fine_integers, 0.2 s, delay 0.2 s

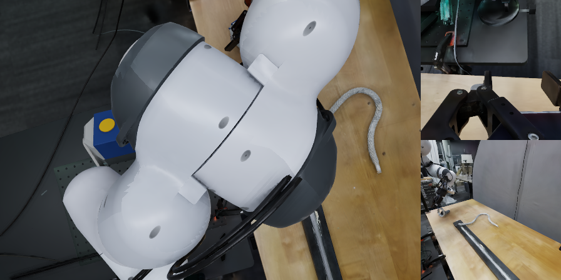R 285 319 159, -70 -25 -67, -15 97 -20, 61. Camera 181 98 900, -1 4 -100, 97 -24 -2
28472,31921,15861,850,-23226,3078,6073

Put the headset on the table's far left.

20108,24631,17112,-3523,-18889,4966,6000
